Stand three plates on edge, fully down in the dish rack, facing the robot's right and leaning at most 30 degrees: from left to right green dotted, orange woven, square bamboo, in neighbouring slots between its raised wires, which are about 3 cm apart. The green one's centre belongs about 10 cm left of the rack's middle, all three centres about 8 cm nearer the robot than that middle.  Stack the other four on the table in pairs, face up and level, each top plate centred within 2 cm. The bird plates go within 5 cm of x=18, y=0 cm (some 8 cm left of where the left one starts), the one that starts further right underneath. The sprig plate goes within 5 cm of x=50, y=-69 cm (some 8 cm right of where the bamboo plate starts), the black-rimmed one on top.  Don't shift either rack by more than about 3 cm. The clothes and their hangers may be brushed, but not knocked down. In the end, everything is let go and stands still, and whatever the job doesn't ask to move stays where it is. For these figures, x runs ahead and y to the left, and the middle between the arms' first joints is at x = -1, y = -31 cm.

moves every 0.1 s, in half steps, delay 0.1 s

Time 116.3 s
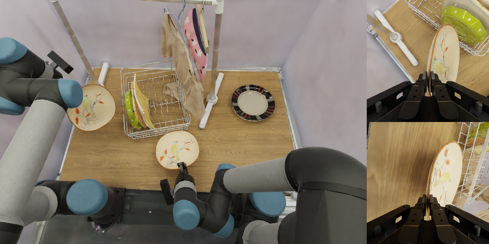C561 R499723318498571571475431568005 L392673376508597522575508434006

R439510445468462488495
R442504446469462490495
R468500468484480496495
R490498490495494499495
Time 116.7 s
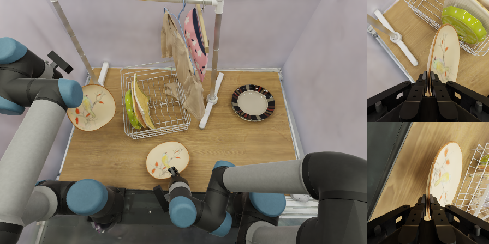C561 R491724310490581558458444572005 L392673376508597522575508434006

hold
hold
hold
hold
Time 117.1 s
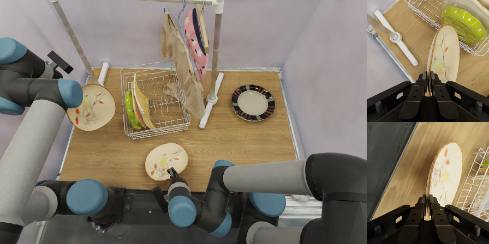C561 R490724309490582557457445572005 L392673376508597522575508434006

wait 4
R492500502500496500495
R471500505497488499495
R440500511494478497495
R410498519491468496495
R387496528489458497495
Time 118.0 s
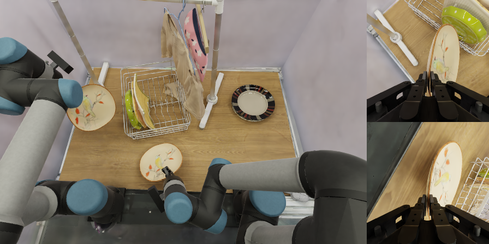C561 R483724310486583553450447569005 L392673376508597522575508434006

R373496536492452498495
R364494540493448499495
R363494546498446501495
R369492549500446504495
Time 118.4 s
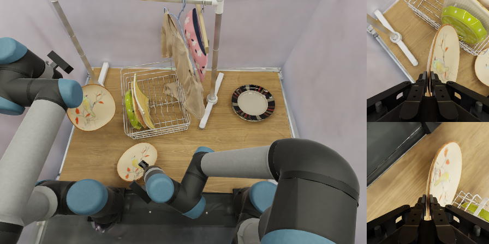C561 R457723317470586541428451550005 L392673376508597522575508434006

R383494548503448505495
R401494545506456506495
R426494535505466504495
R454496524505480504495
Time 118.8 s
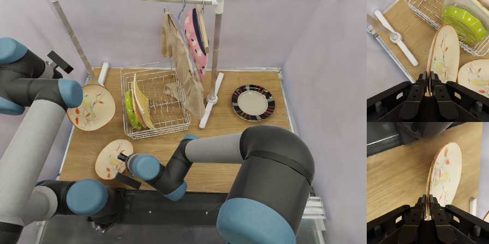C561 R439722324458584533419448528005 L392673376508597522575508434006

R479498512501492502495
R496502505
hold
hold
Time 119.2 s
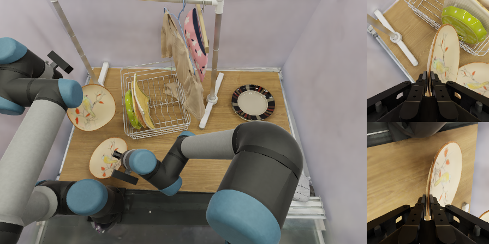C561 R435721326455583532418447523005 L392673376508597522575508434006

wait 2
R500510500501500502495
R500518500502500503495
R500526500501498506495
R500528500
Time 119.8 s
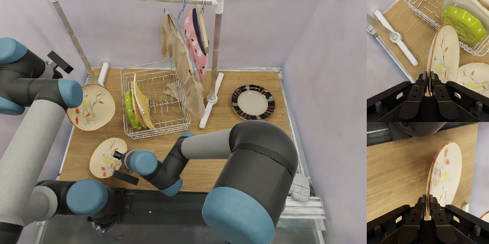C561 R435723327453582532419445522005 L392673376508597522575508434006

R502530499500500504495
R502532499502500503495
R502532499501500506495
R502532499
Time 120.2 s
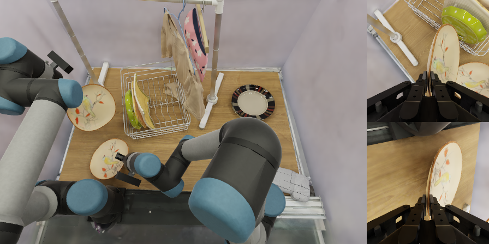C561 R435728327451581533421443521005 L392673376508597522575508434006

R502532499500500504495
R502532499
R502532499502500503495
R503532498
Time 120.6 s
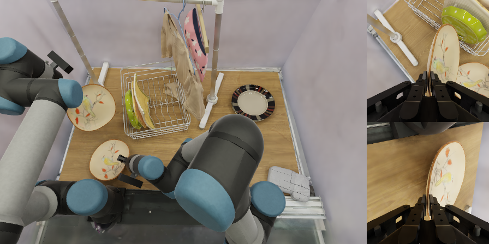C561 R435733327448579533423440521005 L392673376508597522575508434006

R505530497499500503495
R505530497
R505528497
R505526497
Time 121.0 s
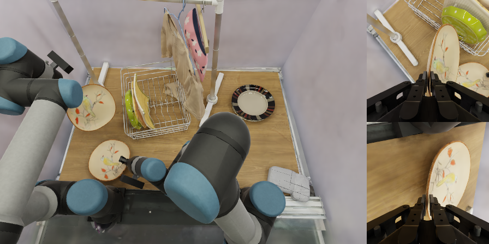C561 R435738327446577533424438520007 L392673376508597522575508434006

R503522498500502500493
R503520498
R505514497499500498514
R507508496498500497505
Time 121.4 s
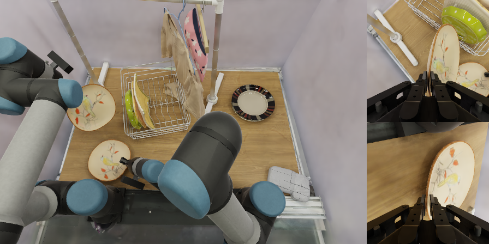C561 R434740327446577534425438521008 L392673376508597522575508434006

R510502497499500498517
R510496497499500498507
R510494497500500500524
R507492496499500498513
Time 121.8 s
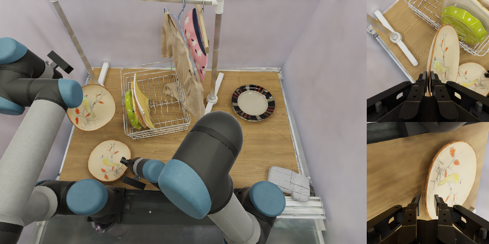C561 R435740327446577534424438521025 L392673376508597522575508434006

R509490495500500500512
R512484493
R514480492
R514476492
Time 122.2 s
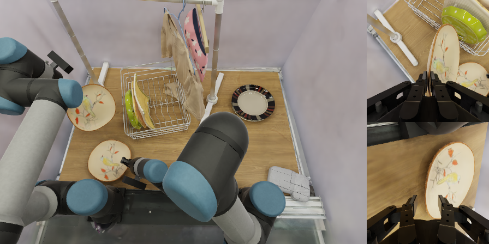C561 R437737326446577534424438521038 L392673376508597522575508434006

R510474494
R509472495
R505470497
R503470498
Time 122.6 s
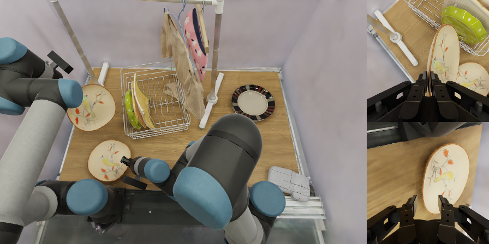C561 R438732325446577534424438521038 L392673376508597522575508434006

R503470498
R502470499
R502480499
R500492500
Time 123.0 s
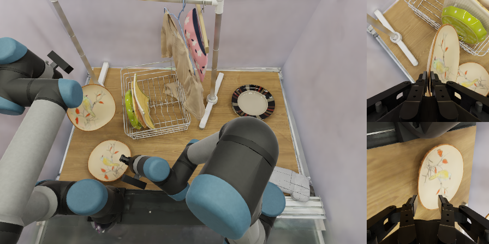C561 R438727325446577534424438521038 L392673376508597522575508434006

hold
hold
R510472453505496504500
R531418369514486517500
R545398336518482524500
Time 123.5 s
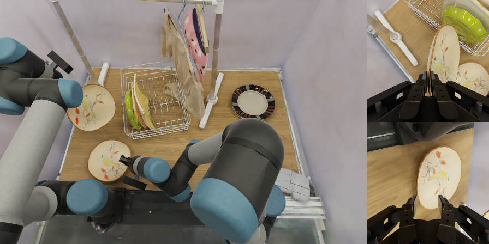C561 R439724320444576534425436518038 L392673376508597522575508434006

R534432393512488516500
R513480470503496505500
hold
hold
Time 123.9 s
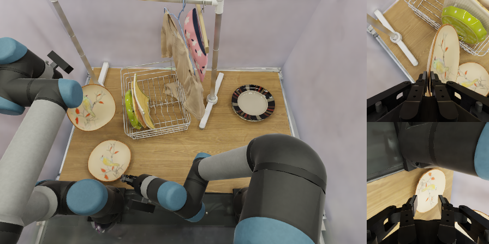C561 R444713303435568534430429509038 L392673376508597522575508434006

hold
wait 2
L496560465477504492494
L497656394436510472494
L500686359421510462494
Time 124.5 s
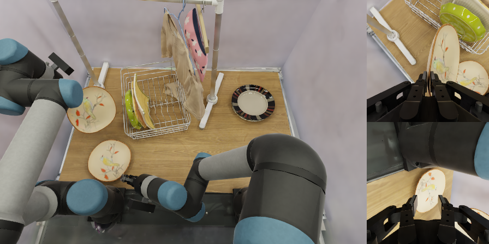C561 R444713303435568534430429509038 L392679373512598513574501432006

L503614404447506472494
L502534467483500491494
hold
hold
